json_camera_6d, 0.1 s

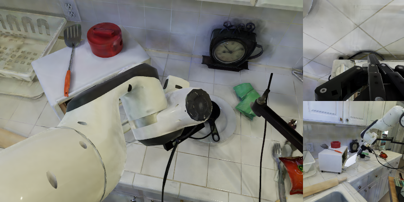R -1 34 801, -29 8 95, -83 47 -29, 0. Camera 792, -2 -56 -83
{"arm": {"position": [-0.001, 0.034, 0.801], "rotation": [0.473, 0.878, 0.072, -0.832, 0.473, -0.289], "gripper": 0.000}}

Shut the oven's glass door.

{"arm": {"position": [-0.035, -0.028, 0.781], "rotation": [0.457, 0.885, 0.090, -0.836, 0.462, -0.294], "gripper": 0.000}}
